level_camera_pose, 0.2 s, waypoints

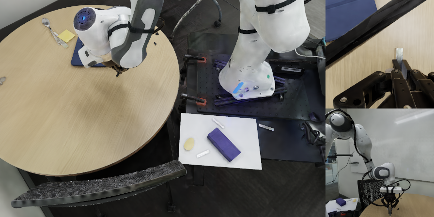R -179 757 567, 9 97 23, 94 0 -33, 10. Camera 848, 0 89 46, 100 0 0
R455689392509597523594500467010

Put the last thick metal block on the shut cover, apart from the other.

R449691404511597523591499459000
